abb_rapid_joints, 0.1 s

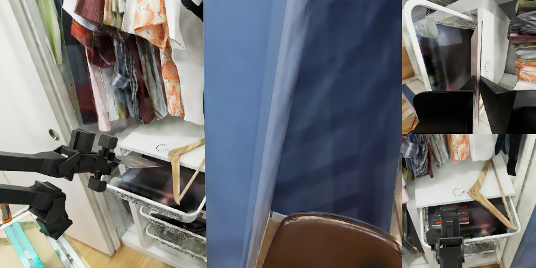R joints -6 49 8 5 -3 -92, 264 -21 70, 81 -4 -59, 59 -3 81, 3. Camera -246 -594 674, 74 35 -57, 41 -91 -2
MoveAbsJ [-6.1,49.0,7.6,5.2,-2.6,-91.7], vmax, fine, tool0;
g_MoveTo 3.4;

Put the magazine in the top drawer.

MoveAbsJ [-5.8,56.6,7.0,13.4,-1.5,-91.6], vmax, fine, tool0;
g_MoveTo 0.0;
